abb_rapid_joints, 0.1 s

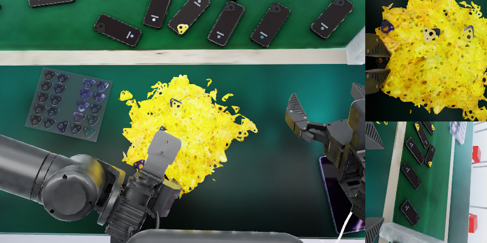R joints 31 -27 -17 -160 -57 64 -28, 372 -225 139, 80 14 -58, 18 -98 0, 108. L joints 97 132 55 -147 125 5 76, 198 78 18, 18 -5 -98, -44 -90 -4, 21. Camera 153 3 870, 20 5 -98, 1 -100 -4
T_ROB_R: MoveAbsJ [31.4,-26.8,-17.5,-159.8,-57.3,63.8,-28.0], vmax, fine, tool0;
T_ROB_R: g_MoveTo 107.8;
T_ROB_L: MoveAbsJ [97.3,131.9,55.5,-147.2,124.7,4.6,75.9], vmax, fine, tool0;
T_ROB_L: g_MoveTo 21.4;

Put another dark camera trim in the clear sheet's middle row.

T_ROB_L: MoveAbsJ [96.2,131.0,56.3,-149.6,126.4,4.1,77.5], vmax, fine, tool0;
T_ROB_L: g_MoveTo 14.3;
